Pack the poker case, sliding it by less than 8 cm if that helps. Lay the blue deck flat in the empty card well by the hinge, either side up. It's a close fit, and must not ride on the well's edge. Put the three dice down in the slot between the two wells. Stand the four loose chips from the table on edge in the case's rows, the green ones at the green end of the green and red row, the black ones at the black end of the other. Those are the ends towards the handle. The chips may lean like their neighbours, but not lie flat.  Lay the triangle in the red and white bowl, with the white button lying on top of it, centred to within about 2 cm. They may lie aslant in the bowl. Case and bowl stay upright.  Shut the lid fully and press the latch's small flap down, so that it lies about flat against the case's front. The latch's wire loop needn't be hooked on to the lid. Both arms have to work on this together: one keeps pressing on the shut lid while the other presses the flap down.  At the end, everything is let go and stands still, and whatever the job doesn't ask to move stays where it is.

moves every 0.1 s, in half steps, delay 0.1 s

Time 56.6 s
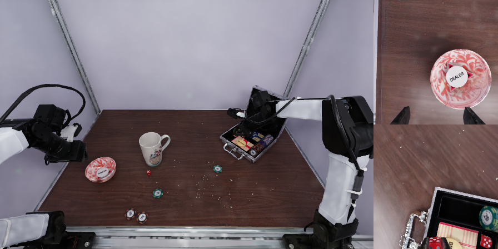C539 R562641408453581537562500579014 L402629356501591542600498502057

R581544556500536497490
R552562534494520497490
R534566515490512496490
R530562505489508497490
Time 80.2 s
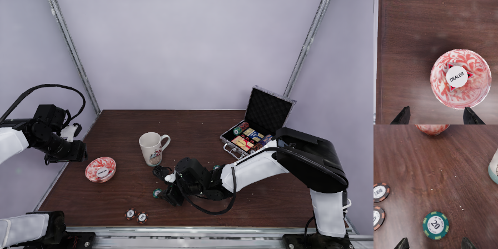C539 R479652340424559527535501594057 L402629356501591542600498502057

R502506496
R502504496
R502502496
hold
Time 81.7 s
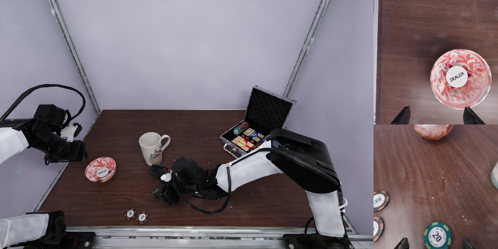C539 R474653341424559527535501594057 L402629356501591542600498502057

R483548508
R494538506501500501500
R496528504
R497518503
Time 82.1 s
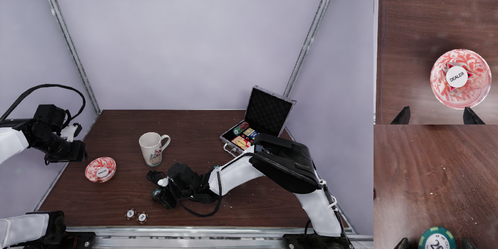C539 R472661341425560527535501594057 L402629356501591542600498502057

R500514503
R504514502
R506514500
R506514500
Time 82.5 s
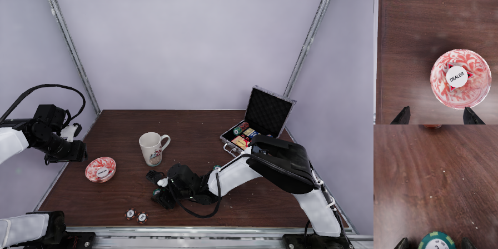C539 R471662342424558528535501594057 L402629356501591542600498502057

R506514500
R507514499
R508514500
R508514500
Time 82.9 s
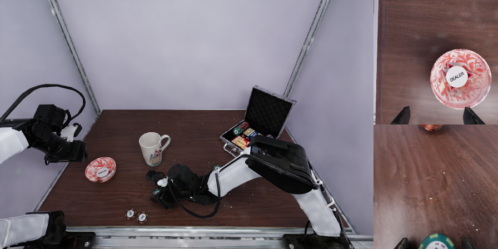C539 R471661342423557528535501594057 L402629356501591542600498502057

R510514499497498494500
R510514499497498494500
R509514497497498494500
R507514496497498494500
R507514493497498494500
R507514496497498494500
R507512496497498494500
R507512496
R506512494
R506512494
R506512494
R506512494499498496473
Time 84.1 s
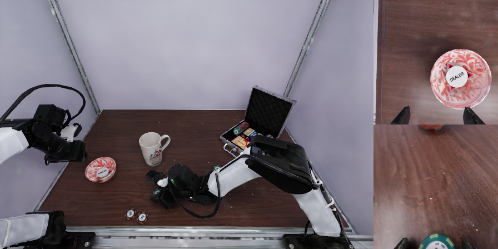C539 R471661342423557528535501594057 L402629356501591542600498502057

R504510496499500496473
R504510496499500496482
R506512497499500496493
R506510500499500496493
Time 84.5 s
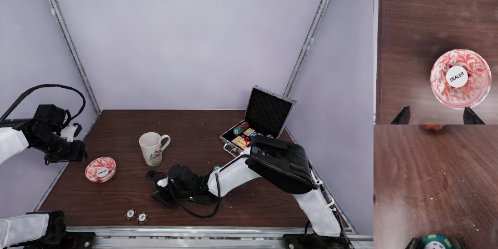C539 R471661342423557528534501594038 L402629356501591542600498502057

R506510500499500496493
R506508497
R504508496
R506508497
R504508499
R506508500
R504508499
R504508499
R506508497
R513500496500498492490
R520490495500498486490
R546466517513494473490
R573440538525492462490
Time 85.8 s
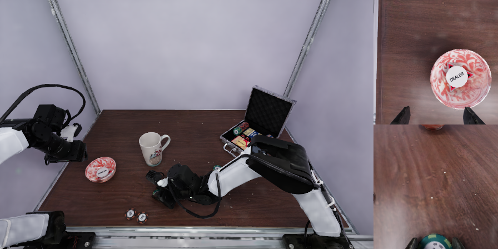C539 R472661342424559527534500594038 L402629356501591542600498502057

R607426577544488450490
R629416612556486446490
R631406637563482448490
R624396644565478449490
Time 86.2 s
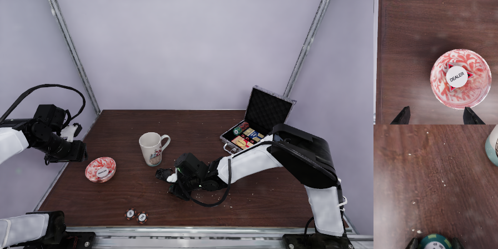C539 R489660349442576529524482595038 L402629356501591542600498502057

R617394643562474449490
R610392644558470450490
R601384649553466452490
R597378659552464453490
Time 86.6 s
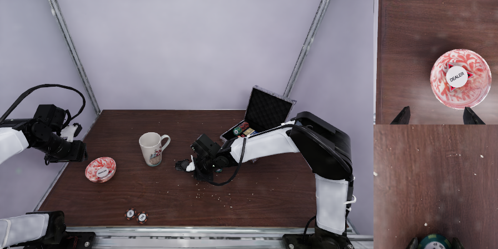C539 R513659365467587536502463593038 L402629356501591542600498502057

R598380661546460453490
R604386658541458450490
R608398657531456446490
R614414654524456441490
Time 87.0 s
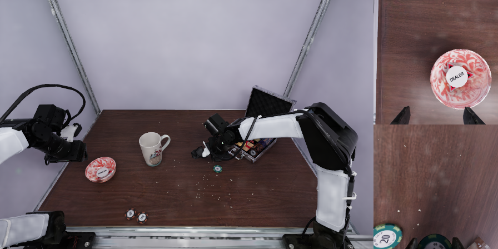C539 R532651384485591539475458587038 L402629356501591542600498502057

R620436651513454438490
R626450646506454436490
R614452645504458444490
R603448645505462451490
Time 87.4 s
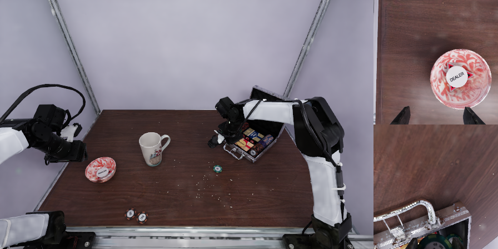C539 R552649404505594534449473581038 L402629356501591542600498502057

R569452625513476471490
R544456607520488486490
R520454573523494495490
R503446558527496499490
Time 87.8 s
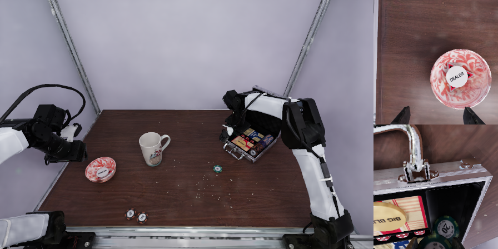C539 R564651418515594530437486577038 L402629356501591542600498502057

R490438554530498502490
R489434552531498504490
R489434552531500504490
R489436552531500504490
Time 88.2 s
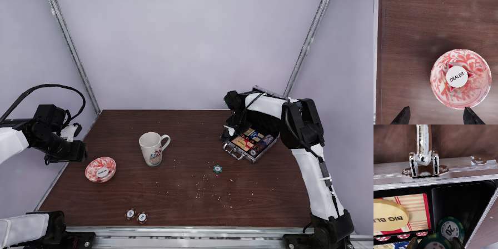C539 R566652418516594529436488576038 L402629356501591542600498502057

R488436551530500505490
R488440545527500505490
R489450532520500506490
R493464518513500505490
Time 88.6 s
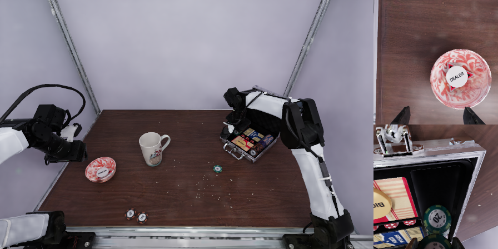C539 R565648423516592536436482575038 L402629356501591542600498502057

R494474508507500504490
R497486503
R499496499
R499504496
